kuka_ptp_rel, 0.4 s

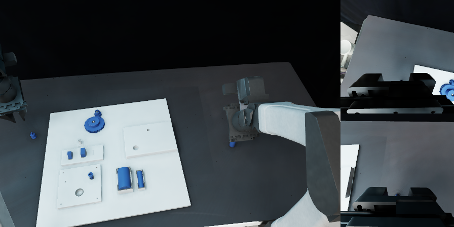R joints -1 88 44 -12 0 0, 329 -256 36, 56 -1 -83, -2 -100 -1, 13. L joints 12 124 104 -47 -4 -1, 462 357 78, 38 16 -91, 25 -97 -6, 22. Camera -115 0 707, 64 -10 -76, -15 -99 0

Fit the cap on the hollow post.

R: GRIP(0.0)
L: PTP_REL {A1 0.02, A2 -0.20, A3 -0.32, A4 0.13, A5 0.16, A6 0.10}
L: GRIP(21.2)
